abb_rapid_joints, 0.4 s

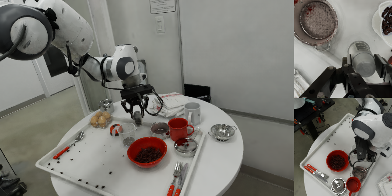R joints -7 59 12 -75 -16 132 -34, 731 20 107, -1 -2 -100, -71 71 -1, 38. Camera 120 -516 576, 72 55 -43, 54 -83 -14
MoveAbsJ [-7.4,58.6,12.3,-75.0,-16.5,131.8,-34.1], vmax, fine, tool0;
g_MoveTo 38.0;

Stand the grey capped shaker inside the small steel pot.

MoveAbsJ [-8.1,58.6,13.1,-75.1,-16.0,132.1,-34.5], vmax, fine, tool0;
g_MoveTo 0.0;
